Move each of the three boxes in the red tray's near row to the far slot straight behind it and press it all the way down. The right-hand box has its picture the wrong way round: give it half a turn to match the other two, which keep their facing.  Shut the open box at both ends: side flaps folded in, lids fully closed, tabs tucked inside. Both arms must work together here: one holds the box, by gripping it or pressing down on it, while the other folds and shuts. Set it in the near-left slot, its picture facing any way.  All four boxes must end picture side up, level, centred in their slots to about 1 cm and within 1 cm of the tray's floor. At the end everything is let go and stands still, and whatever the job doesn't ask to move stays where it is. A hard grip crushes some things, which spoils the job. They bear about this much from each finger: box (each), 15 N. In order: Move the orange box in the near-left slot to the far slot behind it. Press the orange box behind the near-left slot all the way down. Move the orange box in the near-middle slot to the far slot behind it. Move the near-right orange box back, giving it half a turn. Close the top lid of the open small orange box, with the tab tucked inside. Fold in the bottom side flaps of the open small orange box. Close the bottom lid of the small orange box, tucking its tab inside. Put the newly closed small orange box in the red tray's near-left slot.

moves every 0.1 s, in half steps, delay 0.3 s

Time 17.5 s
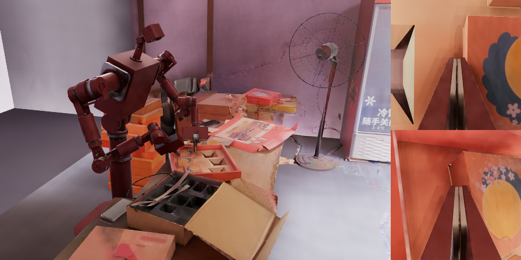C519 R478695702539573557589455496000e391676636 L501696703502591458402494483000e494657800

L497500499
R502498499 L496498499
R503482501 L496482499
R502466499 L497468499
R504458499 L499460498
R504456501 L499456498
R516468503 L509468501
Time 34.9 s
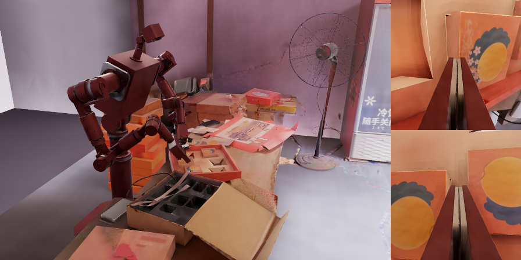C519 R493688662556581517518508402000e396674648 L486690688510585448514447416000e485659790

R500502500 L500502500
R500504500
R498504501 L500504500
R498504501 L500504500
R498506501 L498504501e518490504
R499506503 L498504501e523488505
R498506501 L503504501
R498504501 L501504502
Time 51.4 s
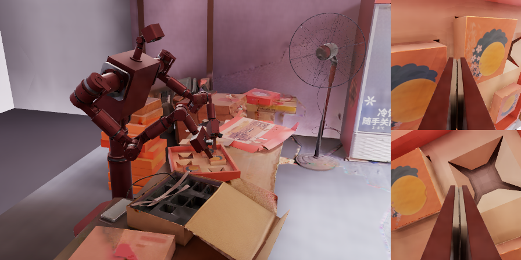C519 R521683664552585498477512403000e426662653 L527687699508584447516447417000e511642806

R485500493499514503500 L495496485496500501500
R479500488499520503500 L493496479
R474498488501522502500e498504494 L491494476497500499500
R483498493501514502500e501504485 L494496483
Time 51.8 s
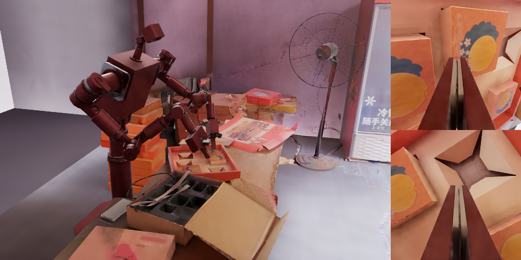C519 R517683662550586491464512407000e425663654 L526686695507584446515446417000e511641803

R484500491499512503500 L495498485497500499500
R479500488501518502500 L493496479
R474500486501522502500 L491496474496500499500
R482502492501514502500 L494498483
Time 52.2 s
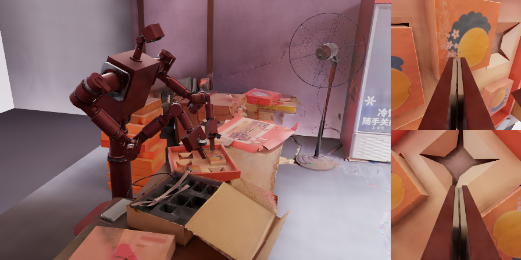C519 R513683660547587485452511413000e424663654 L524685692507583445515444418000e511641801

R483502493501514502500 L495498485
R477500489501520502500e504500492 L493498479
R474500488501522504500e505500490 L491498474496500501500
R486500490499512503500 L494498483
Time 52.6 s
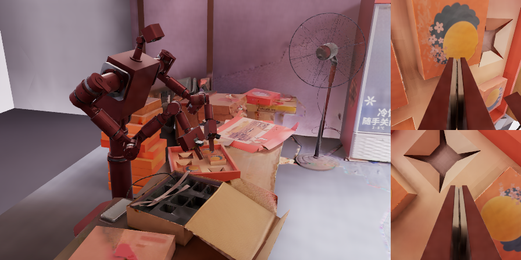C519 R509683658544588480441511420000e423663656 L523684688508582443515442420000e510642798

R485500493499512503500 L495500485
R477502489501520502500 L493500479497500499500
R474502488501522502500 L491498474
R485502493501512502500e503502490 L495500485
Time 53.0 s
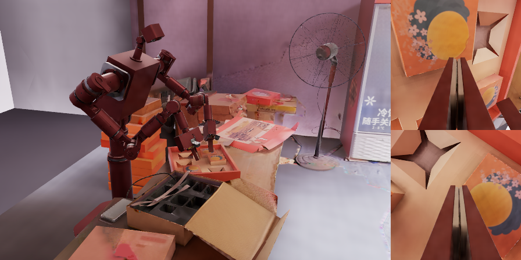C519 R504683656539589475431510428000e423664655 L522684684507581442515441421000e509641795

R483502493501514502500e504500488 L495500485497502499500
R478502487501520502500 L492500477
R474504486501522502500 L491500474496500499500
R485502493501512502500 L494500483
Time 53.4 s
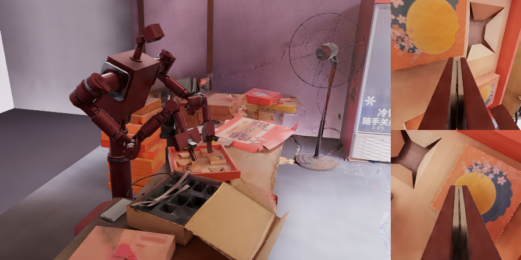C519 R500684655534589471422509438000e423664656 L520684680508580440515440421000e508641792

R485502493499512503500 L493500486
R477504489499520503500 L493500479
R473506489501524504500e504500492 L491500476498500501500
R483504493501514502500e505500485 L494500483
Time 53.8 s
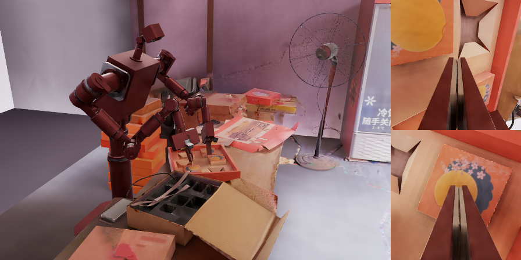C519 R496684652529590467415509448000e423664656 L519684676508579439514438423000e507642790

R486504490501512502500 L494500483496500499500
R479508488501518502500 L492502477
R474508488501522502500 L489504476
R485504493501514502500 L495500485
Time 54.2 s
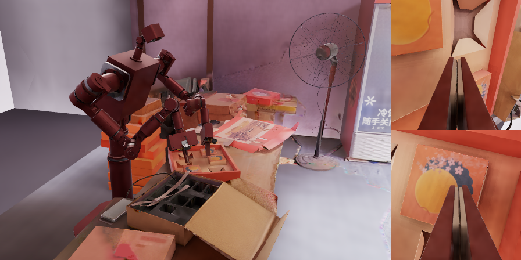C519 R491685651523591464409507460000e423664656 L518684672508578438515437424000e505641787

R487508494501514502500 L494500483497502499500
R480514492501520504500e501502491 L491502476496502499500e503490490
R478514491501520504500e502502489 L491504476e504488488
R489506493499510503500 L494504477497500499500
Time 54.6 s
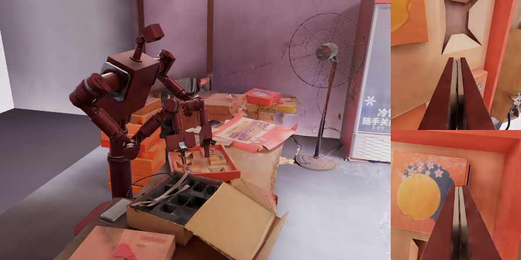C519 R487686649517591462404506472000e422664656 L517685668508577437515436424000e504641784

R497502497 L492504477
L491504480496500499500
R499500498500502500500 L492504484
L495504485e506488492
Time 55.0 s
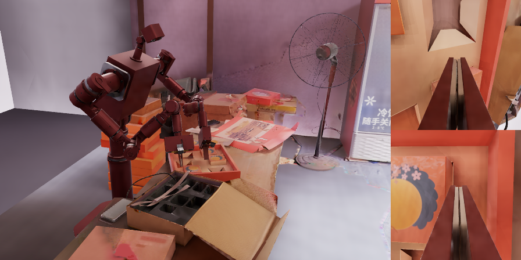C519 R484688648511592461402504482000e422664656 L515685663508576435514435426000e504639782

L495504485e507484491
Re503502486 L498502488
Re505502485 L496504489498500501500
L496504489
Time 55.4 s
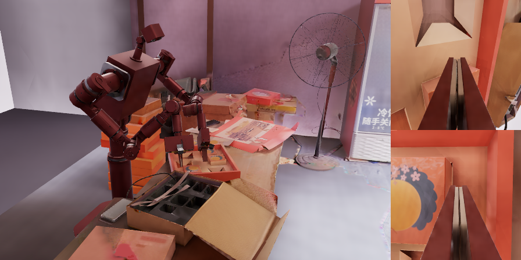C519 R484688648511591461402504483000e422664655 L514687660508574434514433427000e503639780

L497502491
L497502492e508488497
L497504492497500499500e510488499
L498502494
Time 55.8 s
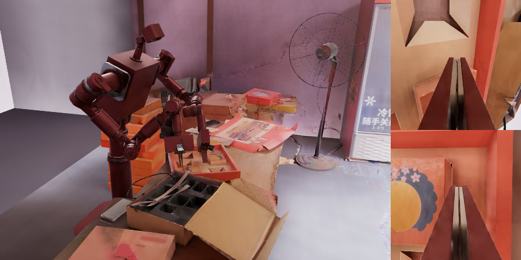C519 R484688647511591461402504483000e423664654 L514687658508574433514433427000e503638778

L498504494
L498502494
L498502494
L498502494
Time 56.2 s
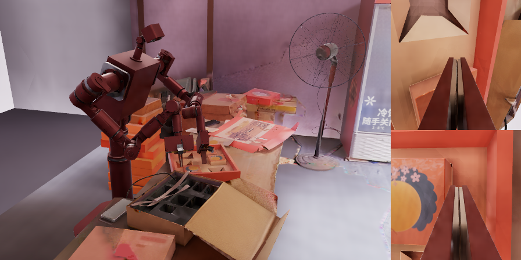C519 R484688647511591461402504483000e423664654 L513688656508573432514432428000e503636777

L496502495e508488499
L497502497e511488500
L501502497
L499504496498500501500
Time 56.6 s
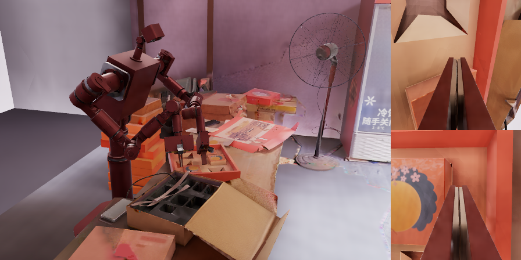C519 R484688647511591461402504483000e423664654 L512689655509573432514432428000e503636777

L498502494
L498502494
L498502494
L499502496e508488499
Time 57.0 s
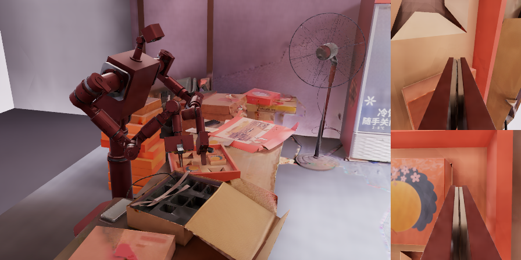C519 R484688647511591461402504483000e423664654 L512689655509573432514431429000e504635776

L499502496e511486500
hold
hold
hold
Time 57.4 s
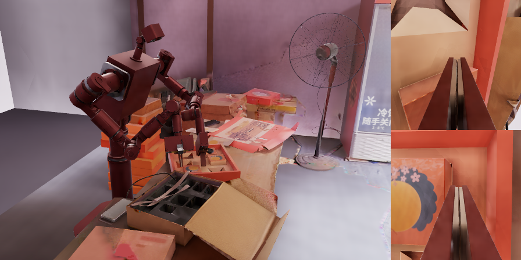C519 R484688647511591461402504483000e423664654 L512690654508573432514431429000e504634775

hold
R500502500 L498502501
R500504500 L498504501
R500506500 L499506498
R500506500 L499504498
R500506500 L500504500
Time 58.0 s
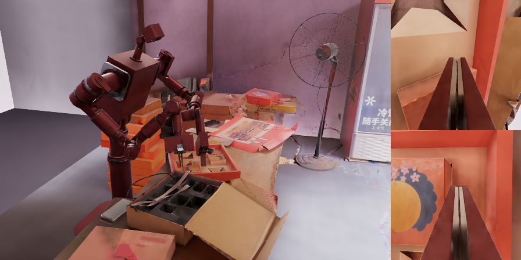C519 R484688647511591461402504483000e423664654 L512690654508572432514431429000e504633775

R500506500 L498504501
R500504500 L497504499
R499504498 L499506498e506492500
R499506498 L500506500497500499500e509490501
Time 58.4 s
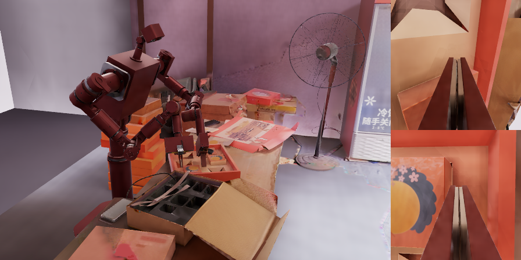C519 R484689647511591461402504483000e423664654 L512691653508572432514431429000e504633775

R500506500e500502487 L500502500
R500504500e502502487 L500504500
R502504499 L499504498
R502504499 L500506500
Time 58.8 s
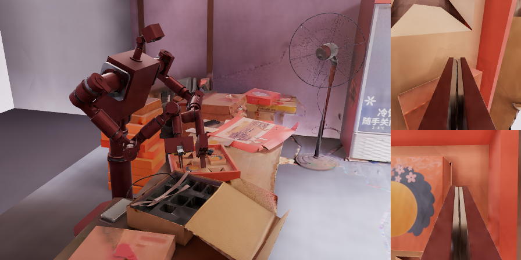C519 R484691647511591461402504483000e422665654 L512692653509572431514431429000e505633775

R500504500 L500506500
R500506500 L498504501
R500506500 L498504501
R500506500 L500506500e505490496
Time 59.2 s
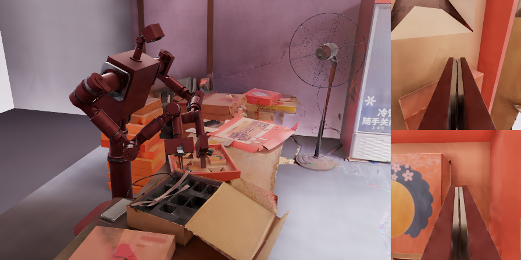C519 R484691647511591461402504483000e422665652 L512693653509572431514430430000e505633775

R500506500 L500506500e505488496
R500504500 L502502499
hold
R500504500 L498504501
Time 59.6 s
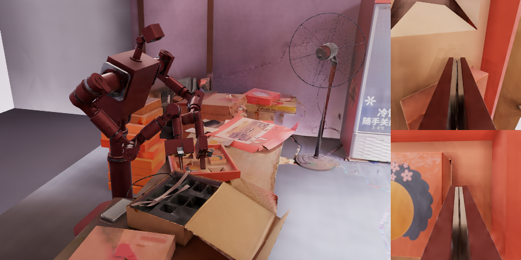C519 R484692647511591461402504483000e422665652 L511694653509572431513430430000e505632775

R500506500 L498506501
R500504500 L499504498
R500504500 L497504499
R500506500 L498506501
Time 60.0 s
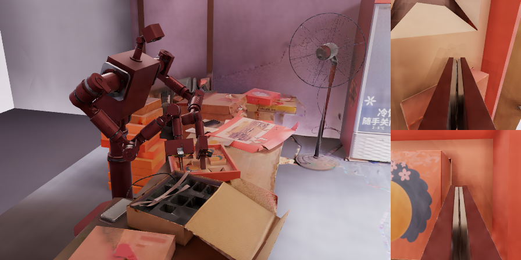C519 R484693647511591461402504483000e421665652 L511694653509572431513430430000e505632775

R502506499 L498506501
R502504499e500502489 L500504500e503490497
R500504500e500502489 L500504500e505488496
R502504499 L500502500
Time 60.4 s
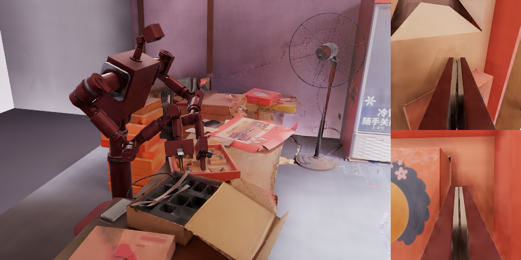C519 R484694647511591461402504483000e421666652 L512695653509572431514430430000e505632775

R504502501 L496502499
R504502501 L496502499
L496502499
R503502501 L496502499
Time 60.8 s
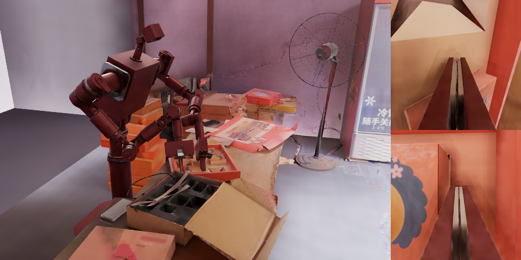C519 R484695647510591461401504483000e421666651 L511696653509572431514430430000e505631774

R504500501 L496500499
R504500501 L496500499
R503500501 L496502499
R503500501
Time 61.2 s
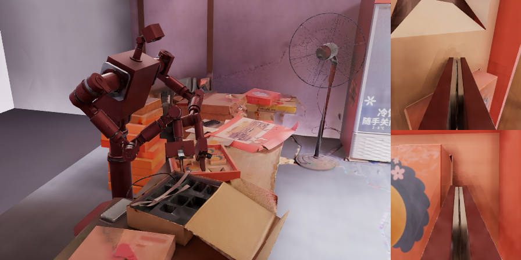C519 R485696647510591461401504483000e421666651 L511696653509572431514430430000e505631774

L498500501e505490496
R503500501 L497500499e505488496
L497498499
R503500501 L498500501
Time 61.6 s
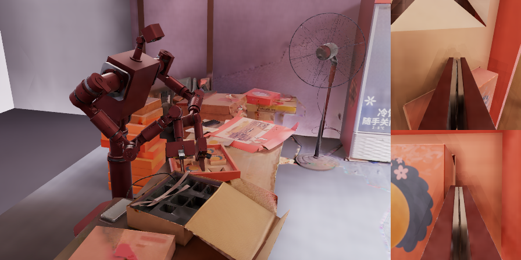C519 R485696647510591461401504483000e422666651 L510697653509572431514430430000e505631774

L498502501
R502500499 L496500499
R503500501
R503500501
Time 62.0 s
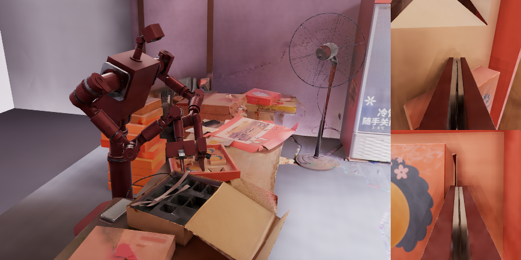C519 R486696647510591461401504483000e422665651 L510697653509572431514430429000e505630774

hold
R504500501 L497500499
hold
L497500499
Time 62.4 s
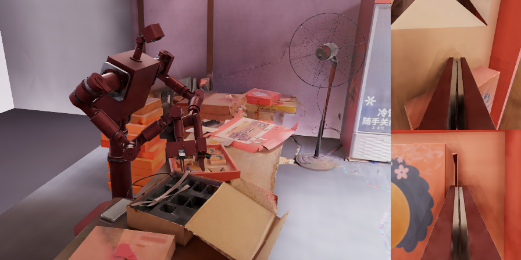C519 R486696647510591461401504483000e422665651 L510697653509572431513430429000e505630774

L496500499
R503500501 L496500499
R500500500 L500500500
hold
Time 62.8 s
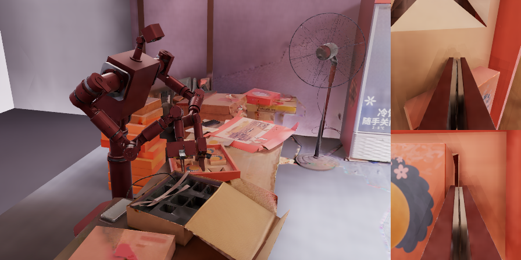C519 R486696647510591460401504483000e422665651 L510697653510572431513430429000e505630774

hold
hold
R502480499 L497478499
R503458501 L497458499
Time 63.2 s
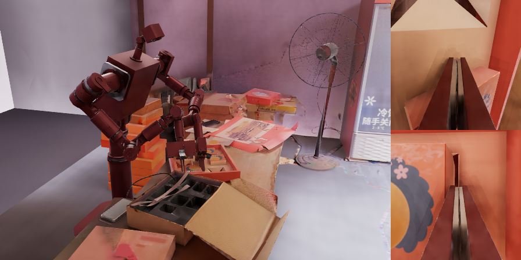C519 R486696647510591460401503483000e423665651 L510697653510572431514431429000e506630774

R504456499500498500500 L498456501
R504462499500494500500 L499462503
R505474496499482498500 L499474509
R506482494499472498500 L497484514
R506490494500472500500 L494490513
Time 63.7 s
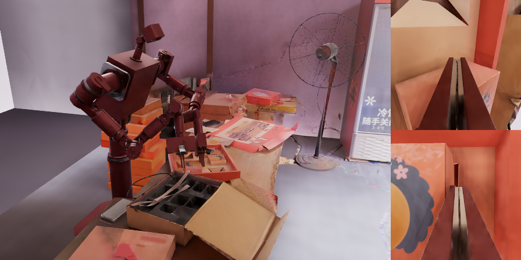C519 R486689647510591461402503482000e426663651 L510690653510572431514431429000e508627775

R505494496500480500500 L495494510
R505496496500484500500e490506501 L496496508
R505496496500484500500e489506504 L496496508
R504498499502492499500 L496498506
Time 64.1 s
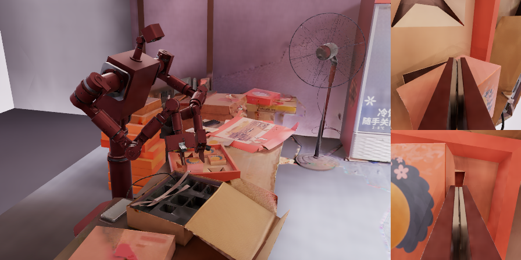C519 R487685646517592463406503465000e426664647 L510686656510572431514431429000e510626777

R504498499501492497500 L495498504
R504498499499488498500 L495498504
R504498499500488500500 L495498504
R506496498500490500500 L495498504
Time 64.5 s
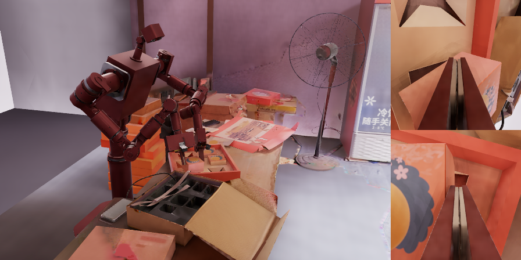C519 R487685646520592465410503456000e425665647 L510686657510572431514431429000e511626778

R506496498500490500500 L497496503
R504498499500490500500e494502506 L497498503
Re491502512 L497500503
R503498501502496499500 L496498501
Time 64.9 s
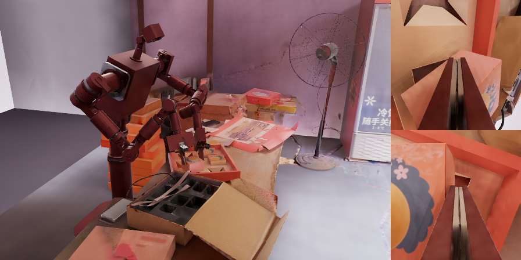C519 R488684645523592467414503449000e424665645 L509685658510572431514431429000e511626779

R504498501502492499500 L494498502
R504498501500492500500 L495498504
R504498499500492500500 L495498504e507490502
R504498499499492498500 L495498504e507490502
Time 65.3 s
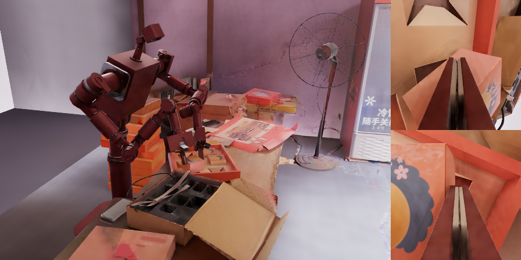C519 R488684645524592469417503444000e423666646 L509685659510572432514431429000e512626780

R504498501499490498500 L494496502
R504498501500490500500 L494496502
R504498499500492500500e494502508 L497498503
R504498501e494502513
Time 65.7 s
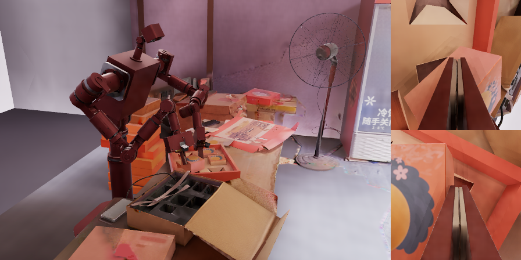C519 R489684644527592470421503439000e423666644 L509684660510572431514431429000e513625781

hold
hold
L496498499
hold
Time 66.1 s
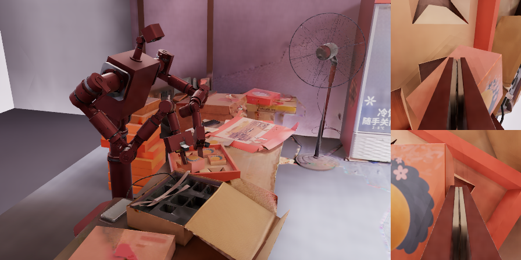C519 R489683644528591471424503436000e422666645 L508684660510572431514431429000e513625781

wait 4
R504500501502486499500 L496500506
R509500501502476499500 L493500511
R509500501500478500500 L492500513
R509500501500480500500 L491502512
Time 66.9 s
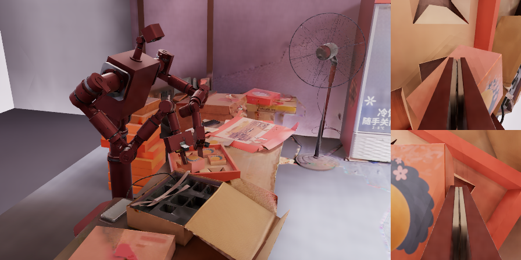C519 R490683644529592472425503434000e422666644 L508684661510572432514431429000e513625781

R510500503502480499500 L493502509
R510500503502482499500e492504503 L493500509
R507500502500484500500e492504507 L493500509
R506500504500486500500 L494500506
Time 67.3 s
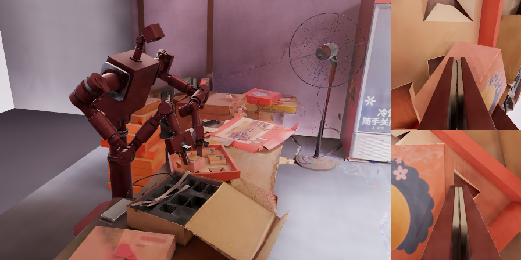C519 R491683644532592477437503422000e421667641 L507684663510572432514431429000e514627784

R508500504500486500500 L494500506
R508500504502486499500 L494500506
R506500504502488499500 L493500505
R505500502500490500500 L495500504
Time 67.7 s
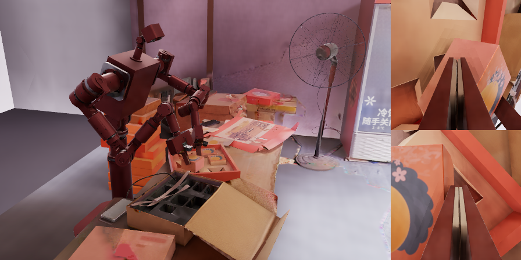C519 R493683644535592481446503416000e420667641 L506685665510572432513431429000e514627785

R505500502500492500500e495502510 L495500504
R503500503502492499500e493502515 L496500501
R504500505502492499500 L496500501
R504500505500492500500 L494498502
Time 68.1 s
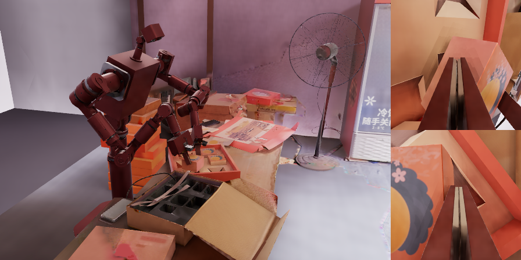C519 R494683645537592484454503411000e420667639 L505685666510572432513431429000e514628786

R504500505500492500500 L495498504
R504502505500492500500 L495500504
R506500504502492499500 L497500503
R505500502502490499500 L494500502
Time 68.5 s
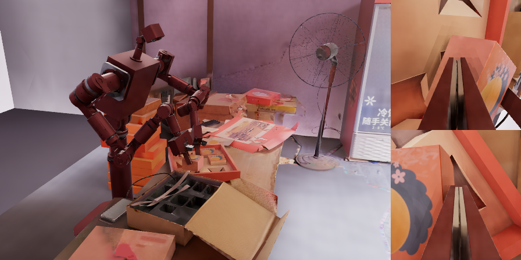C519 R495683645538592487459504409000e419668640 L505685667510573432514431429000e514628787

R503500503500490500500e497500510 L494500502
R504500505500492500500e497500514 L494498502
R504500505502494499500 L497498503
R501500504
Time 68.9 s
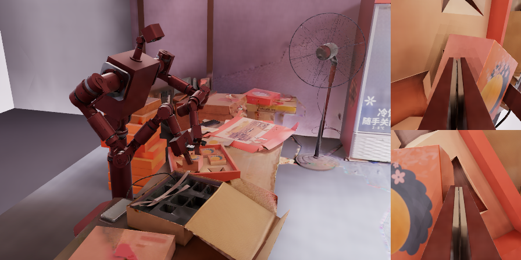C519 R496683645539592489465504406000e419668639 L504685668509572432514431429000e514629788

hold
hold
hold
hold
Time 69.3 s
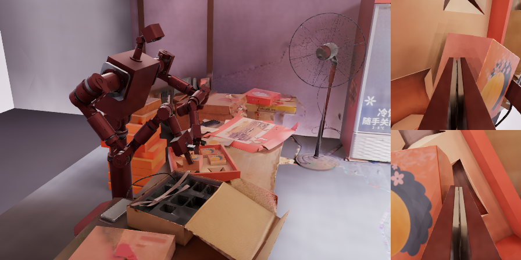C519 R496683645539591491468504405000e419668640 L504685669509572432514431429000e514629788

R508504510500486500500 L494504508
R514508516500470500500 L489506517
R516508520501466502500 L488508521
R516508522503468501500 L488508519
R516506522502468499500e503498501 L490508519
R514508522500468500500e502498506 L490508519
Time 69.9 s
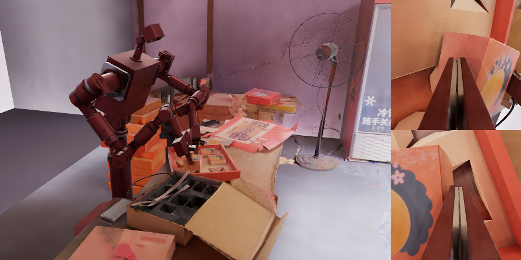C519 R498684647540592496482504402000e419668639 L502686671509572432514431429000e514631790

R511512517502480499500 L494512513
R505518509502490499500 L496518508
R502514495 L495514510
R502510487 L497508516
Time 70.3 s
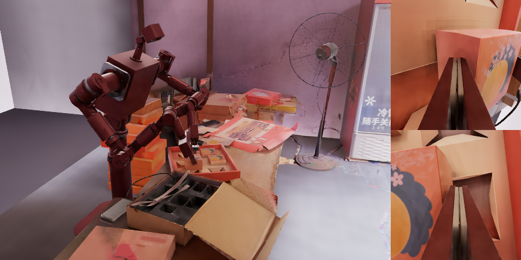C519 R501686651540592505505504400000e420667638 L500688675509572432514431429000e514633794

R493504481500512500500 L506504517
R486502478497526499500e482508526 L512502517503500501500
R482500479497532497500e475510537 L515500514
R478500485499534496500 L521498512504500501500e505494509
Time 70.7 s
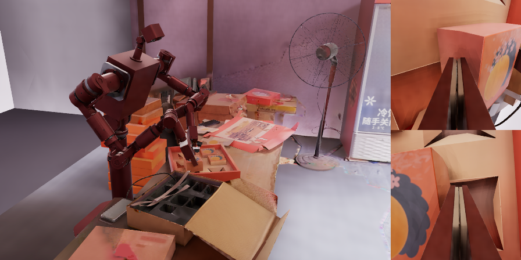C519 R502688651540591507507505400000e418668637 L499690677509572431514431429000e514635796

R486502490499520498500 L513500506
R485502495497520499500 L511498502
R476500494497532497500 L518498502503500501500
R471500496497536497500 L522498501
